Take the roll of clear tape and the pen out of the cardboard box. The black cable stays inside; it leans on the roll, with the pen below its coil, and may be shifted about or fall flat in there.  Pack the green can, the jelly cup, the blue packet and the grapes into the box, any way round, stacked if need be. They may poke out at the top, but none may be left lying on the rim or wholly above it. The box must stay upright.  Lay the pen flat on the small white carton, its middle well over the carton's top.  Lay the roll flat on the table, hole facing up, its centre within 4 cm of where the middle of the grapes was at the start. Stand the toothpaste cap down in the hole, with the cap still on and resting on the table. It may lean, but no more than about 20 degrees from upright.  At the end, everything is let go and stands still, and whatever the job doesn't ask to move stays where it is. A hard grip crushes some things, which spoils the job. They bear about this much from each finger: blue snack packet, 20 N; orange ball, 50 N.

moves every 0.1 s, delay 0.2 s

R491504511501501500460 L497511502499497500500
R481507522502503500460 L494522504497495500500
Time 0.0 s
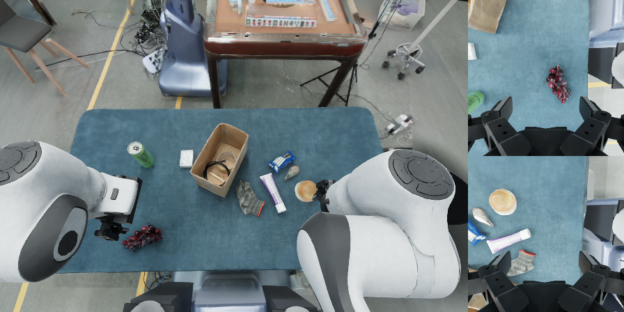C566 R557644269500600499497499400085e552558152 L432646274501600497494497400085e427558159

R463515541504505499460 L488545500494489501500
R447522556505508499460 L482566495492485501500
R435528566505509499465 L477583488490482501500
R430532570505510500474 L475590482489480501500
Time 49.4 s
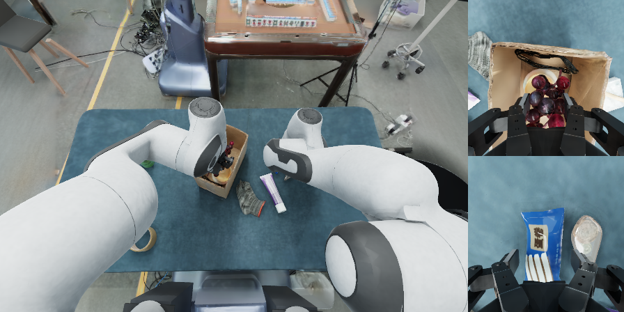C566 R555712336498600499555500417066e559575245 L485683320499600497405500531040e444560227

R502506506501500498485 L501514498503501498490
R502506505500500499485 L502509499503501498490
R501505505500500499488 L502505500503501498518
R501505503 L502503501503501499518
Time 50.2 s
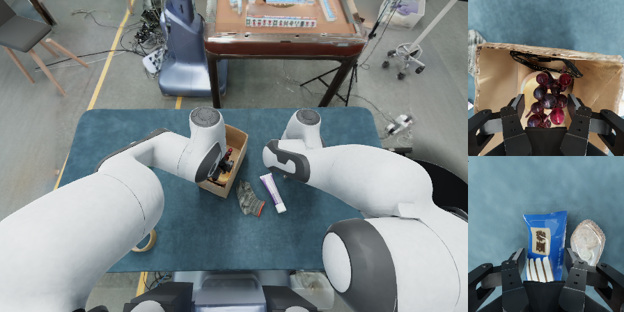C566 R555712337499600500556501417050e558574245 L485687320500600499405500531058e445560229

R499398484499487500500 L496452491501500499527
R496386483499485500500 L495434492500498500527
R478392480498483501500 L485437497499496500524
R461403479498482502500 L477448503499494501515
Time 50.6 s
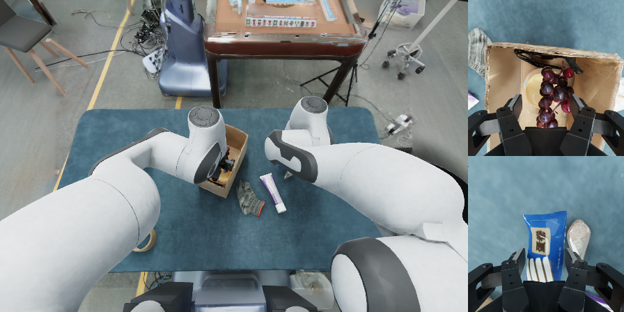C566 R556686338501600502565501424050e557566234 L486677319502600501405501531074e443558224

R435432478497481502500 L452470512498491501506
R418457477497481502500 L431489517497488502500
R406480473496482502500 L412500520497487502500
R403493471496483502500 L404504521497487501500
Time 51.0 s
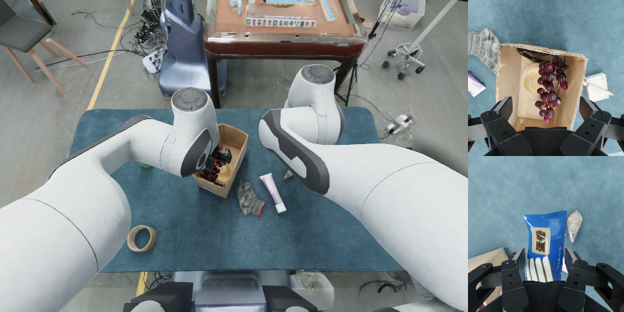C566 R542666336501600503576501435050e553560225 L477667322502600502403501524085e438555219

R405497469496485501500 L402506519497488501500
R408498469496487501500 L404507518497488501500
R417498471496489500500 L408507519497488500500
R424498474497490500500 L410507521498488500500
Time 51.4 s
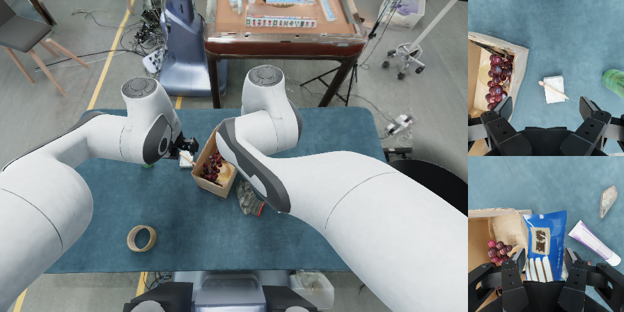C566 R511665330499600503587502450050e547559223 L447669329500600502400500509085e434556221

R443497481497492499500 L416506524498489499500
R459497487497494498500 L420506525498490499500
R480497492497497498500 L437507524498492500500
R493496496497500498500 L451508521498494500500
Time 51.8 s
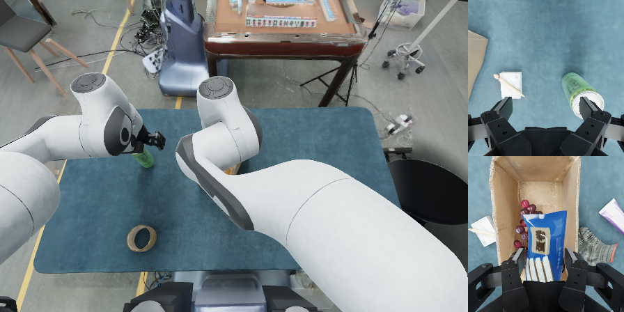C566 R489666324498600502591503460050e543560224 L421670334501600502400501495085e430557225

R501496497498501498500 L474515514497497500500
R503495497498501498500 L489522508497498499500
R503495496 L497518506
R503495496 L498511506
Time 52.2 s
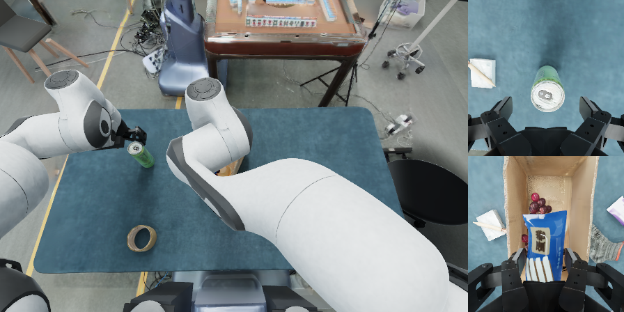C566 R486666324498600502592502461050e542561225 L409674338500600501401500489085e428560231

R502495496 L497504507
R501496497 L497499508
R500498498 L497498507
R500499498 L497498507
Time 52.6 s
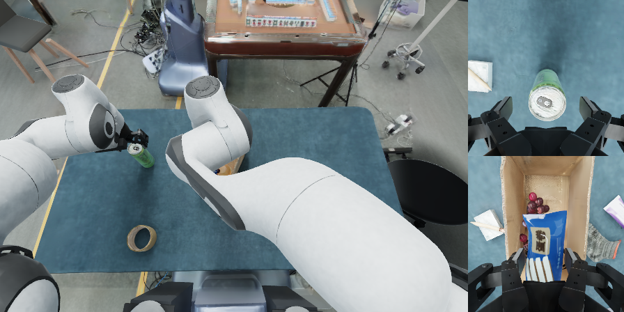C566 R487665323500600500592500460050e542561225 L409677338501600499401501488085e428561233

L497500505
L498501503
L498501501
hold
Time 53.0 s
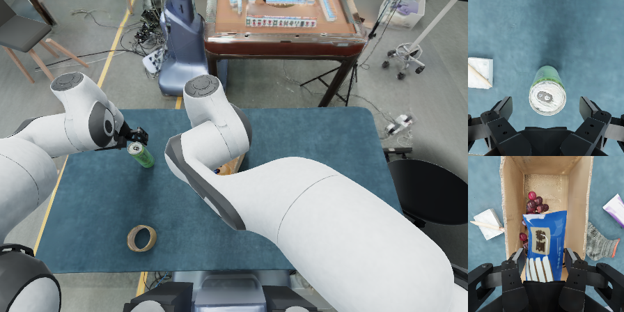C566 R487665323500600500592500460050e542561225 L409677339501600500401501488085e428561234

hold
L501499498
L501499497
L501499497
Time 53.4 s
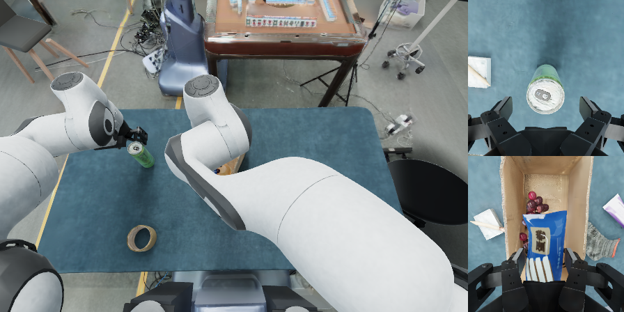C566 R487665323500600500592500460050e542561225 L408677340501600500401501489085e428562234

L501499498
L501499499
L501499499
hold
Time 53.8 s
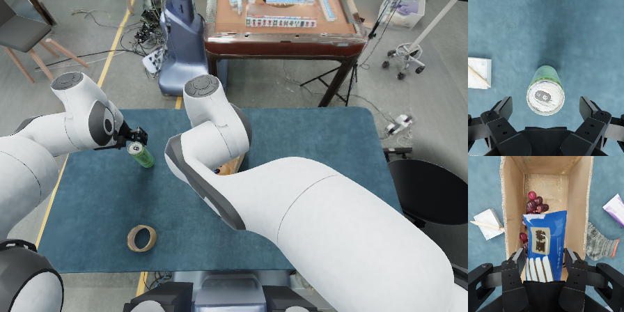C566 R487665323500600500592500460050e542561225 L408677339501600499401501489085e428562235

R499513502 L501508502
R498526506 L500517505
R498541505 L500525503
R497552505 L499530501
R497551504 L498524503
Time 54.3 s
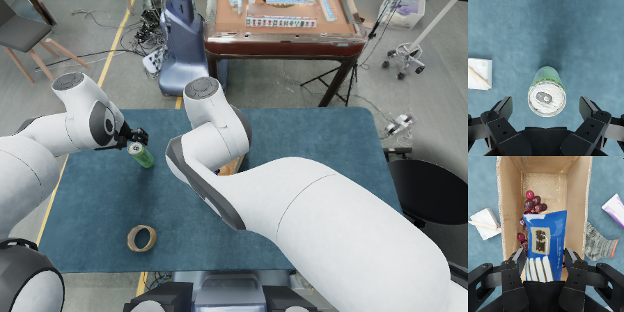C566 R487668323501600499592499460050e542562227 L409679339502600498401501489085e428562236

R498545503 L498516504503500501500
R499535503 L498509504503501501460
R499527503 L499504504504501501460
R499517504 L499503504503500501460
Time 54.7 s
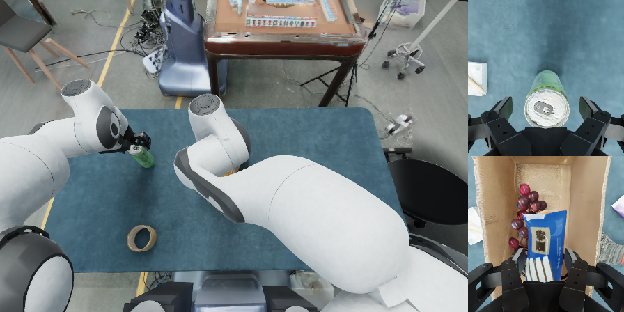C566 R488682321501600498592498461050e542565231 L409685339502600497401501489082e428564238

R498511504 L499503503503500501460
R498506505502501502508 L499504501502500501460
R498505506502501501508 L500504500502500501460
R498505506502501501505 L500491495501500501460
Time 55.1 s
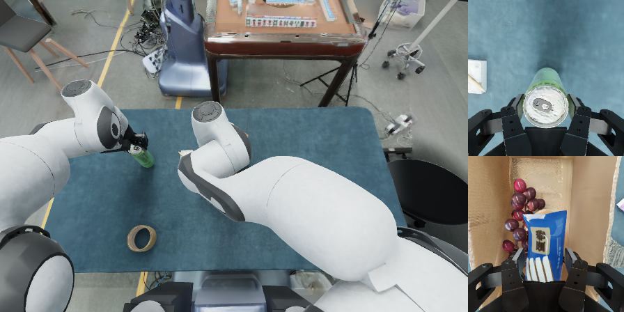C566 R488685321501600498592498460056e541566233 L409685340501600499401501489054e428564238

R498505506 L501477490501501501460
R500491501 L508462490500503500490
R502478494 L515446492500505500490
R502455493501510501500 L537437495500508501490
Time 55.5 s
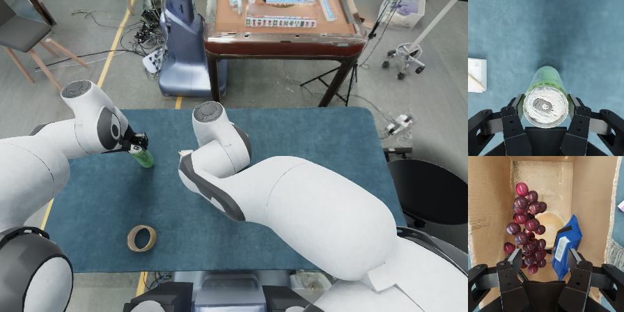C566 R488685322500600499592499460058e541565232 L409684340501600500401501489054e428563236

R502435492500521501500 L556434497499510501490
R506429491499537500500 L572435499498511502490
R509430492498548500500 L579438501498511502490
R522452489498555500500 L579439503498510503490
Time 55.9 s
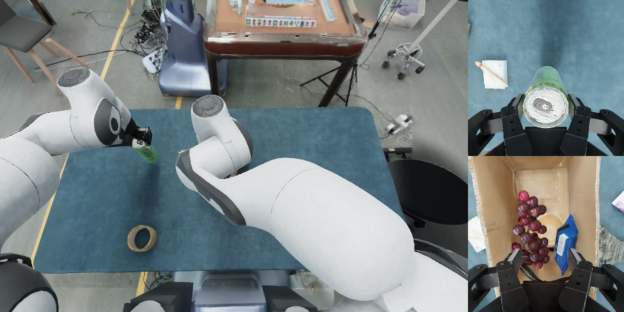C566 R488673323499600502583501445058e542562227 L423670340503600502400503499054e430560230

R534473485497558501500 L576440504498509503490
R548493478496560501500 L572440504497509503490
R557504472496560501500 L571440505498509503490
R561508467496561501500 L570440506498509504490
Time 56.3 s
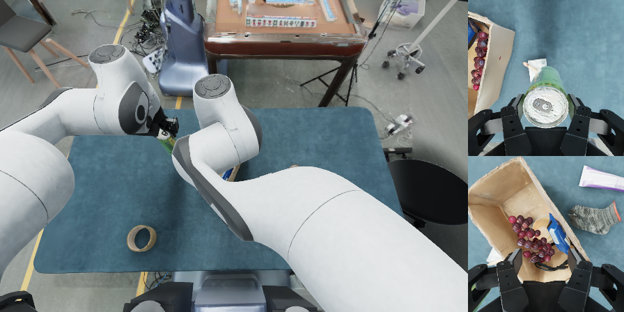C566 R496661322500600503539503408058e544558218 L449656341504600502401504512054e434558226

R561507466498561502500 L570440508498509504490
R560505466500561502500 L572441510498509505490
R560504467501561502500 L573443514498508505490
R559504467501561502500 L570452519498508505490
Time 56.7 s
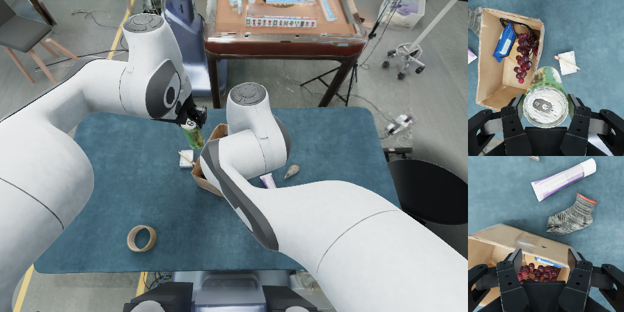C566 R515665316501600499478499403058e547555212 L473641342505600501403504524054e439559227

R559505467501560502500 L567459522498508505490
R553504469501556502500 L553485523498508505490
R548504471501551502500 L540507522499507505490
R535502476501540502500 L520520514499505505490
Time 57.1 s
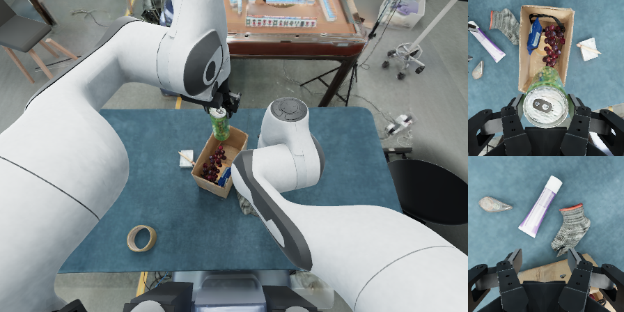C566 R536668307501600499421500438058e550552203 L498631345505600501407504536054e445564234

R525500480501531502500 L505523506499504505490
R512498486501519502500 L497511504500503504490
R503497490501511502500 L494497503501502503490
R498497493501505502500 L494489501502501503490
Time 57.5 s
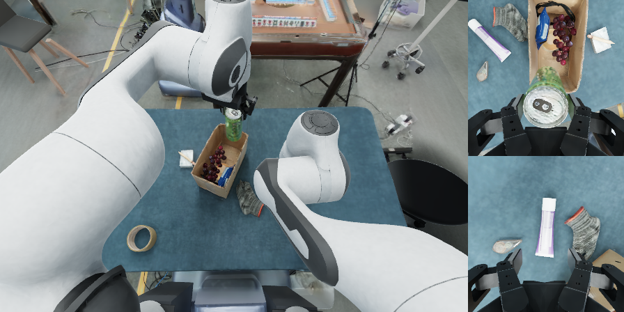C566 R545670303501600499406501465058e551551198 L502641347503600498408504540054e449568239

R497497495501503502500 L494485501502500503490
R497497496 L494485501502500503490
R497497496 L494485501502500503490
R497497496 L495486500
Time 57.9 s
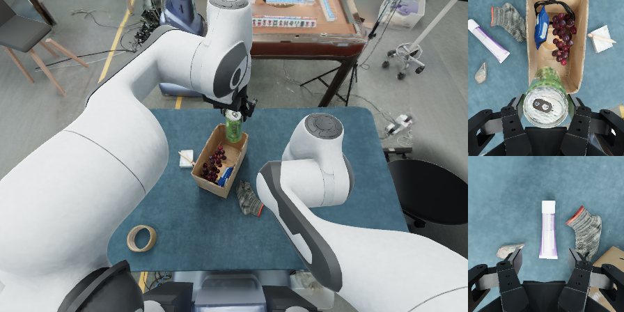C566 R545669302501600499405500468058e552551197 L502641348502600498409503540054e449568240

R498498497 L496489499
R499499498 L497494497
L498498496
L499501497
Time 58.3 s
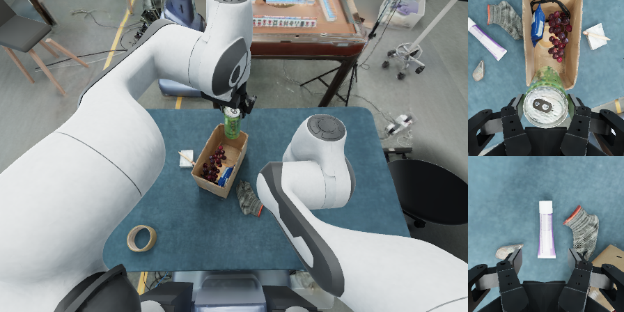C566 R544669301500600500405500469058e551551196 L501637348501600501409501541054e449568239

L500502498
L501502500
hold
L501501501
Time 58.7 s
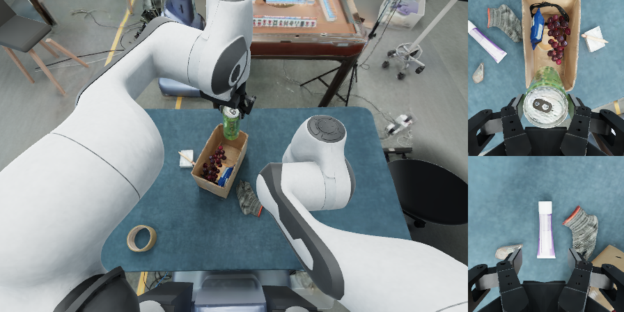C566 R544669301500600500405500469058e551551195 L501637347500600500409501541054e449567239

L501501502
L500501502
L500501502
L500501502
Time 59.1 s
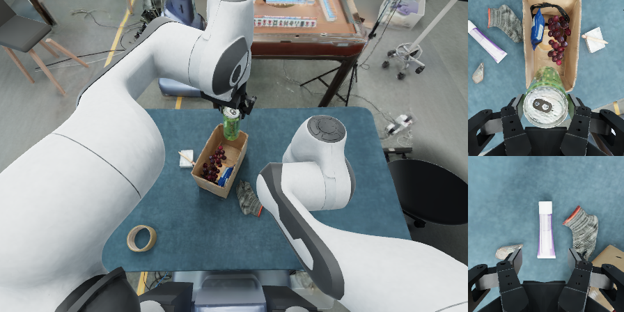C566 R544669301500600500405500468058e551551195 L501637347500600500408500540054e449568239

L501501502
L501501501
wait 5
L503514504
L505529508
L505548508
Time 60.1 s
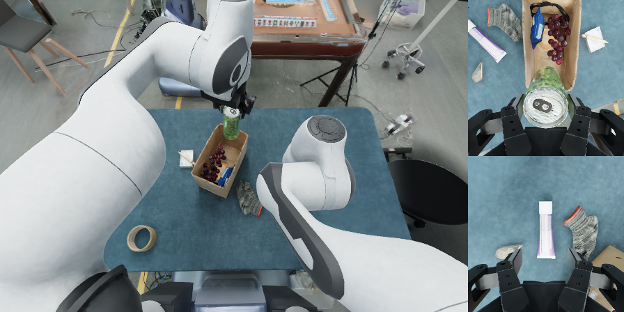C566 R544669301500600500405500468058e551551195 L501638348500600499408500540054e449568240

L506562509
L504571506
L502573501
L500570497
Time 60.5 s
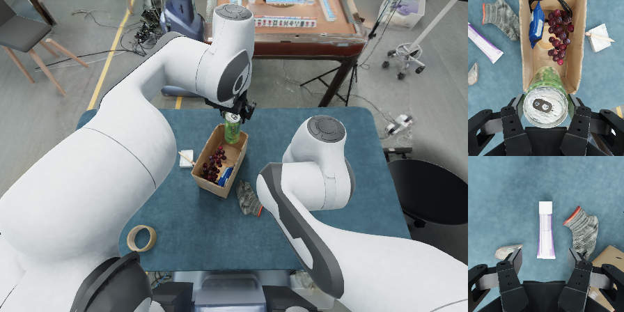C566 R544669301500600500405500468058e551551196 L502655350499600498408501540054e451572244

L499565494
L499551492503500499490
L498540491503500499490
L498530491503500498490
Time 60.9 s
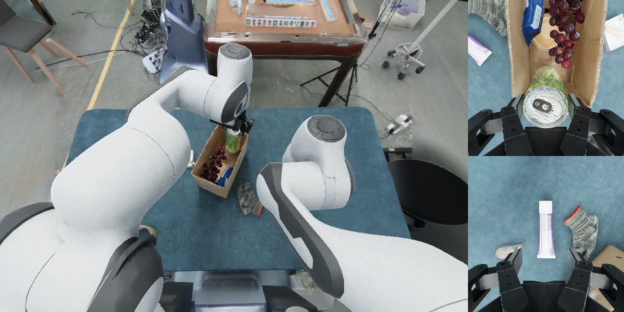C566 R544669301500600500405500468058e551551196 L502673349499600497408500540054e452575247

L497524490503500498490
L498515492503500498490
L498509493503500498490
L498504495503500499514
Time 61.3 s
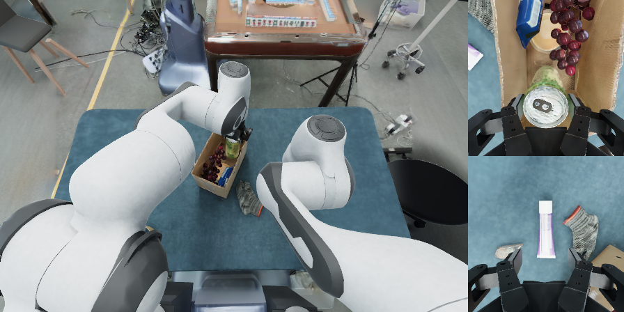C566 R544669301500600500405500468058e551551196 L502682348499600498409500541054e453577248

L498503495502500499514
L499503495502499499514
L499503495502499498508
L498490491
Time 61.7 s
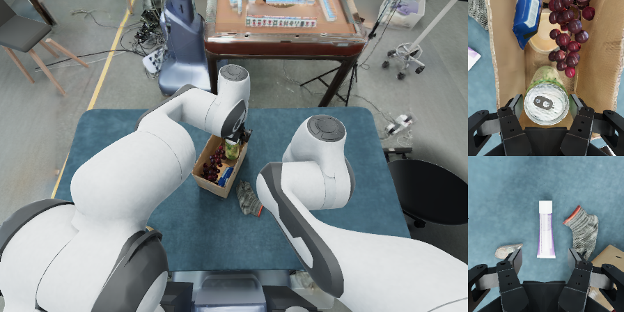C566 R544669301500600500405500468058e551551196 L501682348499600498409500541068e453576248

L497477486
R500512505493500497500 L495468487500499499517
R499524510486500495500 L492463489499498500517
R499548510473499490500 L472471485498495500515
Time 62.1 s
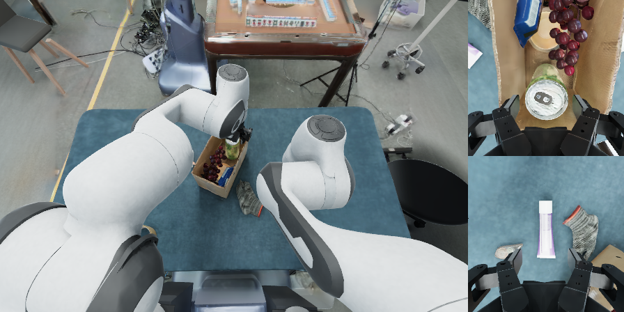C566 R544670301500600498405499468058e551552201 L502675348501600502408500540075e451573245

R500568511462500485500 L454480480496492501506
R500576510459501483500 L430487472495490501500
R500579510460502483500 L415489465495488500500
R500565507471502486500 L407487460496486500500
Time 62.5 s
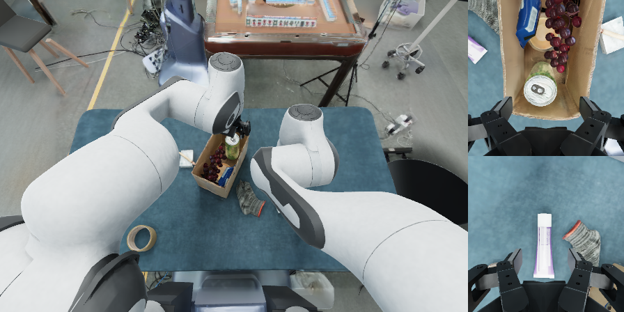C566 R544682300508595470406497466058e552558218 L494668347501600503406499535085e447568240

R502549503481501488500 L406484458497486499500
R504524503490501490500 L409483458498487498500
R506504503496501492500 L412483458498487497500
R506492504499500493500 L414485460499488497500
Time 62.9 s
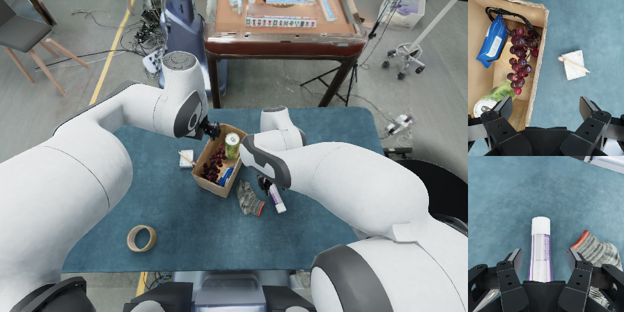C566 R542703300513583446406494467058e551571241 L465663340498600501402498520085e438560230

R507488503500500493500 L415486461499488497500
R507490501500500493500 L417486462499488497500
R507491500500500493500 L417485463499488497500
R505493499500500494500 L418485464499488497500
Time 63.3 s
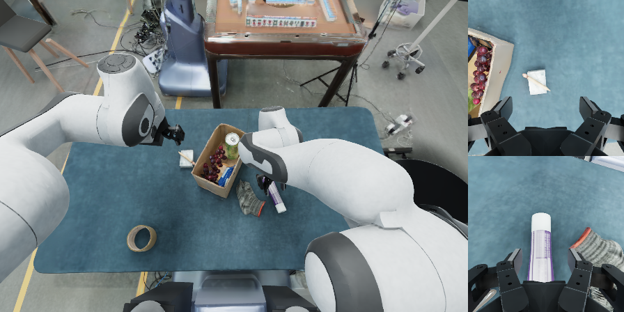C566 R543702301514583445406495468058e551574244 L438658331498600501400498505085e431555218

R503495499500500496500 L418485463499489497500
R502497499 L418484463498489497500
R501498499 L418484462497489497500
L417484463497489498500
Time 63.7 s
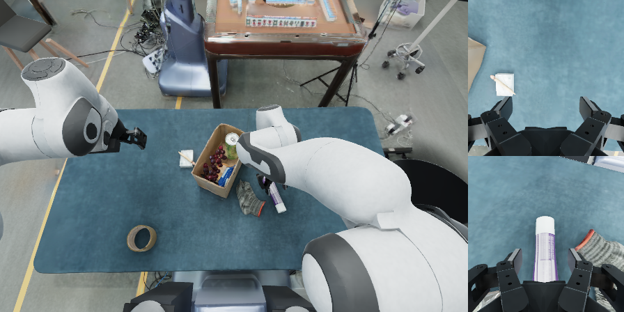C566 R544701301518582445405500468058e550574244 L408652323499600502401499489085e426552209

L417484464497489498500
L417484465497489498500
L417484467497489498500
L422483472496490499500
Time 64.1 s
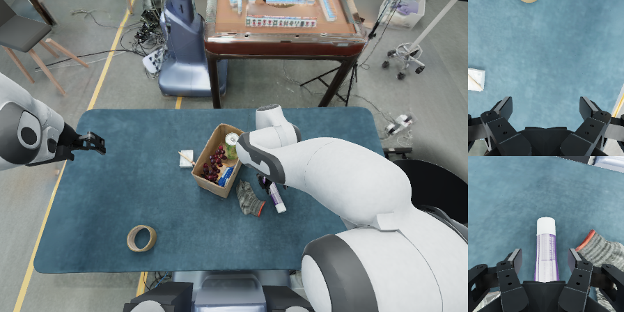C566 R544700301519582445405500468058e550573244 L382647314500600503403501475085e422552204

L428484476496491499500
L444487484496494499500
L457492490496496499500
L474498496495499498500
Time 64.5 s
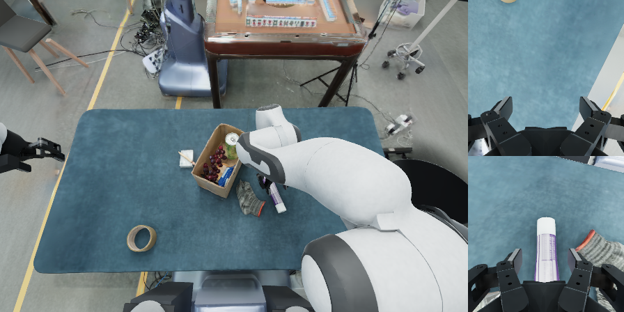C566 R544700301519582445405500468058e550573244 L361642307499600504407501464085e420552203

L486501500495501498500
L494503501495502498500
L496503501496502498500
L497502500496502498500
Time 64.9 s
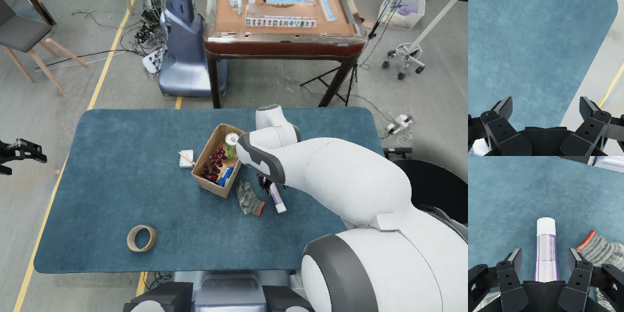C566 R544700301519581445405500468058e550573244 L357641306499600503407500462085e419552204

L497501500496502498500
L497501500497502498500
L497501501
L498501501
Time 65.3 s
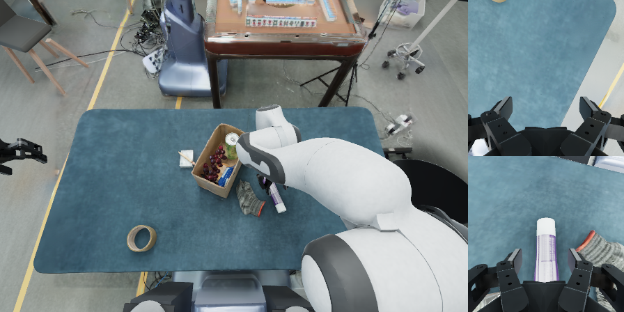C566 R544700301519581445405500468058e550573244 L356641306499600500407500463085e419552206

hold
hold
hold
L502499499
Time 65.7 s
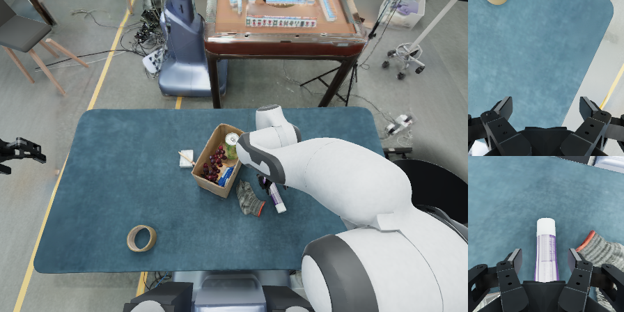C566 R544700301519581445405500468058e550573244 L356642307500600499407500464085e418553208

L502500499
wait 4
R500509503
R499518505
R499527505
R499535505
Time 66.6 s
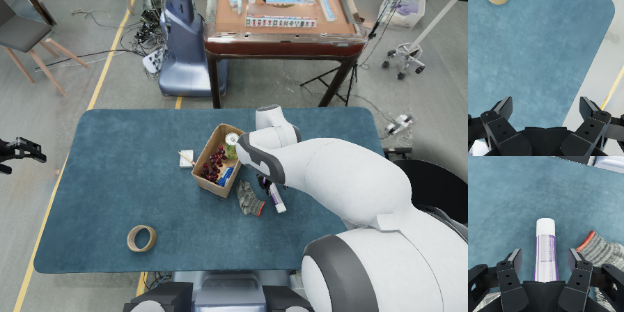C566 R544701301519582445405500468058e550574244 L356642307501600499407500464085e418553208

R500538502
R501537500
R502527501
R503518503
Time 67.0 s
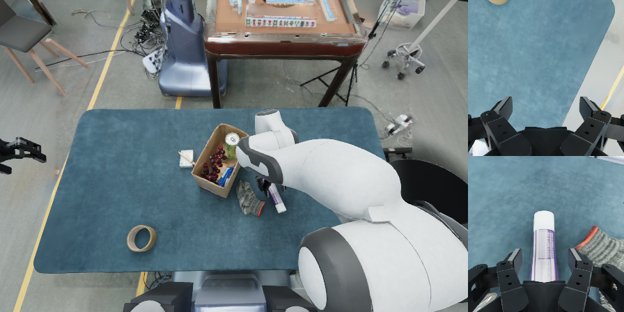C566 R543709300518581445405498467058e550576247 L356642307501600500407500464085e418553207

R503511505
R503507506
R503507506502501498460
R503507506501501498460
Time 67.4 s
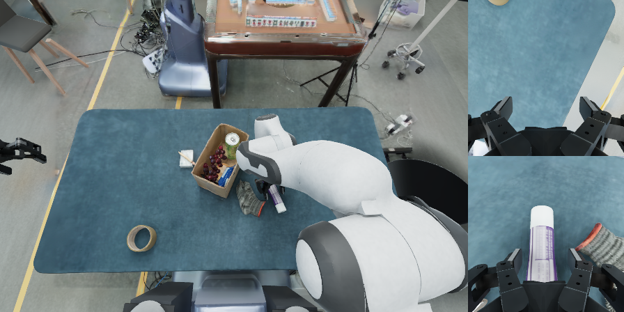C566 R543711299517581445405498467058e550578248 L356642306501600500407501464085e418552207

R503506504501501498460
R501505503500500498460
R501490497500499500464
R501477491501498501465
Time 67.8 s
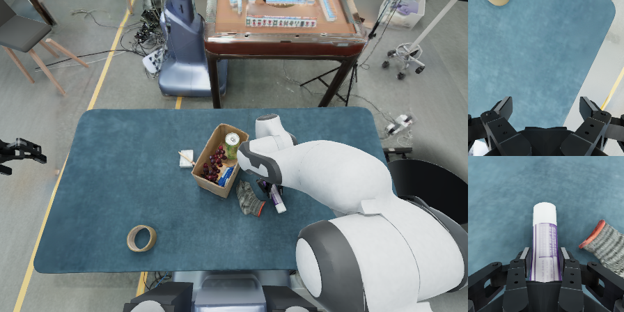C566 R544712300517582445405499468035e550578248 L356642306501600500407501464085e418552207

R500449490504492509465
R499423488507486517490
R484406484510481526490
R468400479512478531490
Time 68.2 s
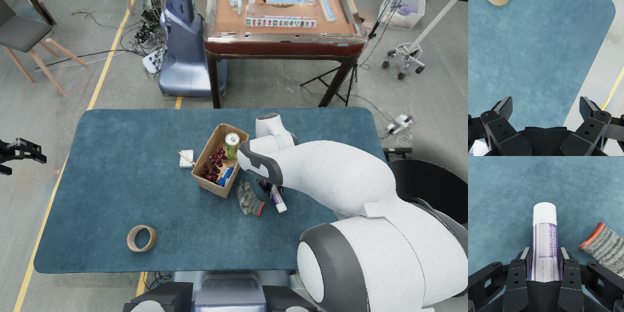C566 R544703301515585449408493461035e551571240 L356642306501600500407501464085e418552207

R449411469513477532490
R435426462513477531490
R426441456513477530490
R423449455513477529490
